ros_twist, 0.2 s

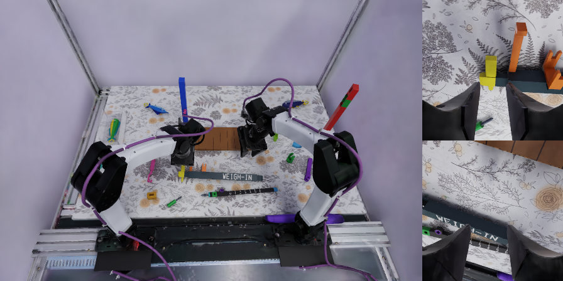R 299 -137 89, 21 23 -95, 21 -96 -19, 45. L 267 116 73, 40 3 -92, -4 -100 -5, 32. Camera -199 42 899, 57 -4 -82, -3 -100 2

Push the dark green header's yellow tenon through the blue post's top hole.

right_twist: {linear: {x: -0.052, y: 0.038, z: -0.013}, angular: {x: -0.10, y: -0.27, z: 0.66}}
right_gripper: {position: 0.045}
left_twist: {linear: {x: 0.000, y: -0.001, z: 0.001}, angular: {x: 0.00, y: 0.01, z: 0.00}}
left_gripper: {position: 0.033}
